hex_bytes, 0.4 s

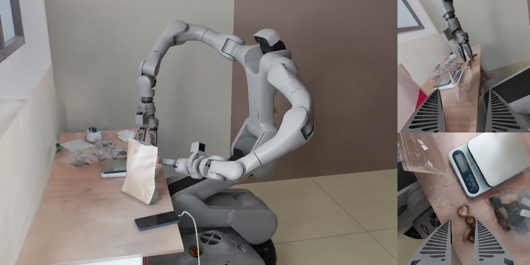R -252 782 1895, -2 100 -8, -96 0 29, 52. L -111 723 1583, -54 32 78, 81 46 37, 102. Base. Camera 834, 0 34 94, 100 0 0

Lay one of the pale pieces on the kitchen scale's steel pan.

8058017FF8008008008E683081079C7FF80C80C21F800800800
